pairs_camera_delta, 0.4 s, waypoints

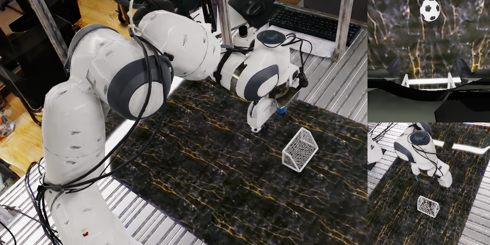R 275 0 1151, 19 64 74, 68 -63 37, 79. Camera 1001, -19 -64 -74

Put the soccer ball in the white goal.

position x=-39 y=-11 z=+55 rotation rx=-0.4 ry=+0.6 rz=+1.4 grip=+1
